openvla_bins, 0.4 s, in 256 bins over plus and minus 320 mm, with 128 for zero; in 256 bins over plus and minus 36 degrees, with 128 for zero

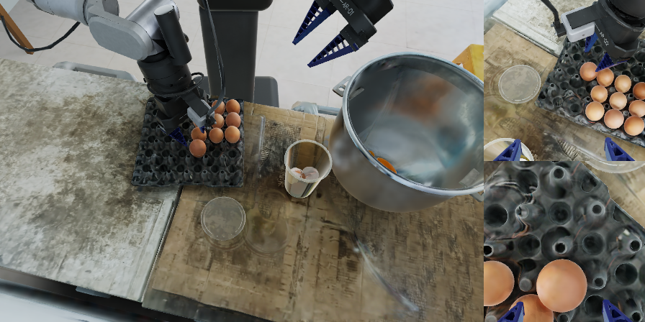R -117 -59 776, 23 65 72, -72 61 -32, 53. L 111 -195 563, -71 55 44, -37 -83 42, 57. Camera 783, 0 -46 -89

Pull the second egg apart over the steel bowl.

128 129 129 127 129 128 132 128 128 128 128 128 128 143
